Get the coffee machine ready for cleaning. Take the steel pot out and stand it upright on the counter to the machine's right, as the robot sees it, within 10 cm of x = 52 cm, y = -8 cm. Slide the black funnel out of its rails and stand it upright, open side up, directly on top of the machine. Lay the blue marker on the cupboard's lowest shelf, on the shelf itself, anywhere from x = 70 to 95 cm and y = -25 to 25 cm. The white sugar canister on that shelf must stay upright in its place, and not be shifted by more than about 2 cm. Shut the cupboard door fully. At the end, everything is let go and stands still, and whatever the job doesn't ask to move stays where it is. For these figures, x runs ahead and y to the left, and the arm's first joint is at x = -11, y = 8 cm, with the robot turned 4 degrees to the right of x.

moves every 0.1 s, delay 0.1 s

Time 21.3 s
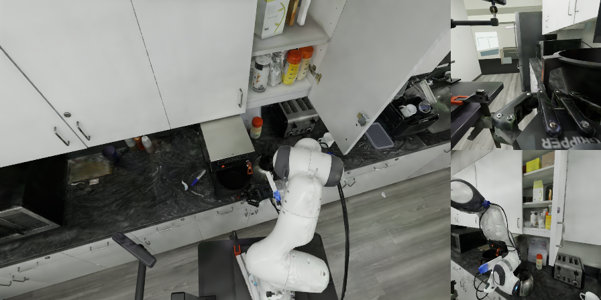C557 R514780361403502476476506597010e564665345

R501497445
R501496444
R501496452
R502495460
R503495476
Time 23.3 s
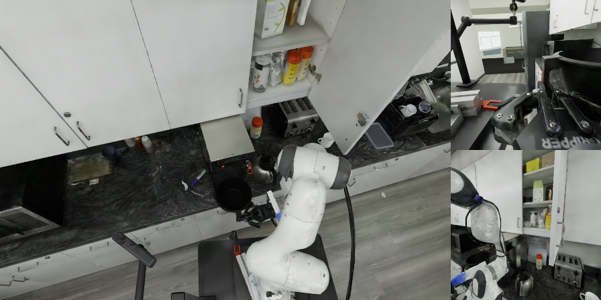C557 R513779337403502475475505597010e566659342

R500502499
hold
hold
hold
hold
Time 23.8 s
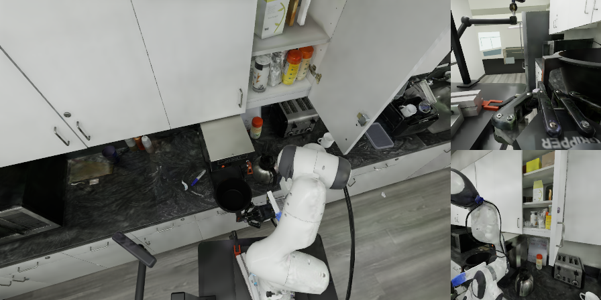C557 R513780336403502475475506597010e566660342

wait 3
R500487501
R500474501501501500491
R500450501501502500491
R500426501500503500491
R500407499500504499491
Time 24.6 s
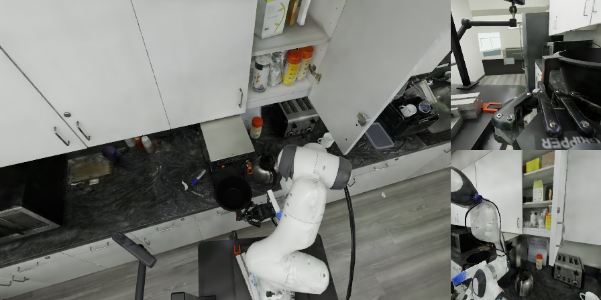C557 R513774338403500475475505597010e565654337

R499396498501505498491
R498391496501505498491
R497391494502505498491
R495397495502506498491
R494405497502506498491
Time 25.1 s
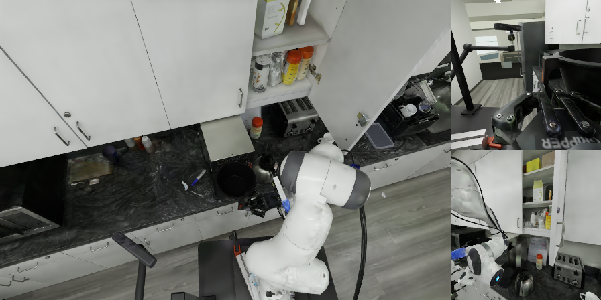C557 R514740340402500478478506598010e559633314

R491422506501507498491
R489437516501508499491
R484456533501509500491
R481471546500509501491
R477486561500509501491
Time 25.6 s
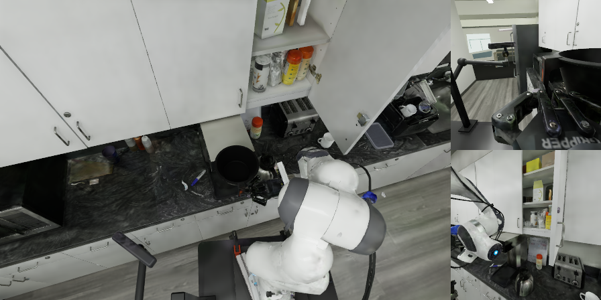C557 R512720346401503485485505599010e553623292

R476497574500509500491
R475505583500509500491
R476509588499509501491
R479511584499508501491
R481512578499507501491
